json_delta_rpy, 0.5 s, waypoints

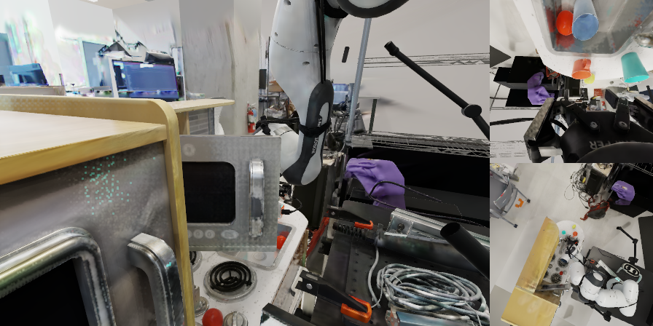R 580 -271 171, 8 -75 -65, 99 12 -1, 77. Camera 283 470 537, 46 -84 -30, -88 -48 0

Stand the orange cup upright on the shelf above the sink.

{"arm": {"position": {"x": 2.0, "y": -52.1, "z": -84.6}, "rotation": {"roll": 1.3, "pitch": -0.5, "yaw": 1.2}}}
